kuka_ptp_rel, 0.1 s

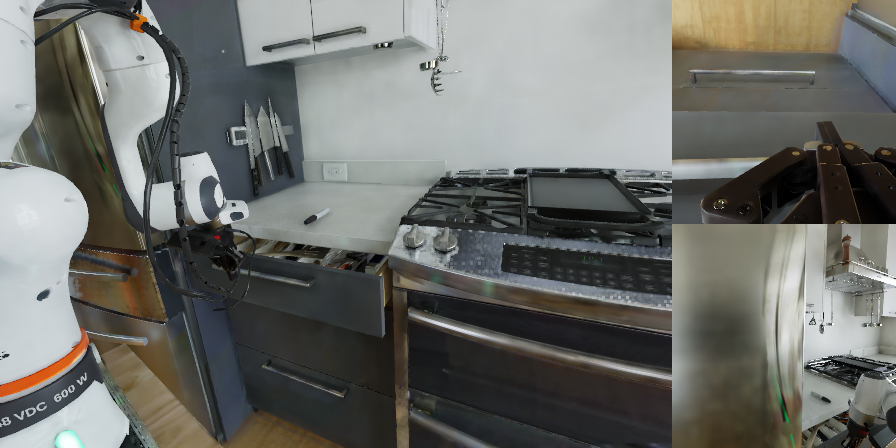R joints 26 17 2 -148 -22 179 34, 411 257 -87, 18 10 -98, -25 97 6, 0. Camera 13 -510 312, 69 64 -32, 66 -75 -8

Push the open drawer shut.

PTP_REL {A1 1.32, A2 1.46, A3 -1.81, A4 1.17, A5 -0.07, A6 2.39, A7 -0.18}
GRIP(0.3)
